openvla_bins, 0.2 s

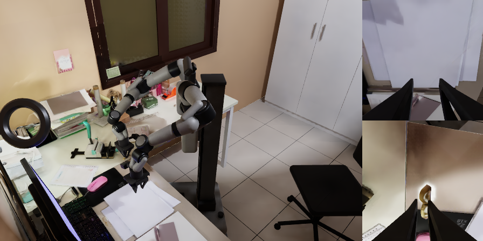R -319 204 1553, 0 83 56, 74 38 -56, 13. L -199 318 1254, 0 82 57, 75 -38 55, 35. Base. Camera 1111, 0 -83 -56

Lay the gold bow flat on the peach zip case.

126 116 131 127 136 132 27 128 128 128 128 128 128 102 128 128 128
